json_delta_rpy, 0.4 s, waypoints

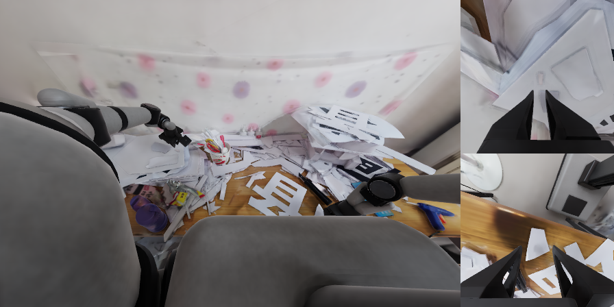R 234 -348 45, 0 0 -100, -31 95 0, 54. L 590 357 120, 16 14 -98, -87 49 -8, 21. Base. Camera 62 58 588, 70 0 -71, 0 -100 1

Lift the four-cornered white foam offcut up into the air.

{"right": {"position": {"x": -5.7, "y": 2.1, "z": -27.4}, "rotation": {"roll": -0.1, "pitch": 0.4, "yaw": -0.4}}, "left": {"position": {"x": -0.4, "y": 0.9, "z": 0.4}, "rotation": {"roll": 0.0, "pitch": 0.0, "yaw": 0.2}, "grip": 0.25}, "base": {"forward": -0.1, "left": 0.0, "turn_left": 0.0}}
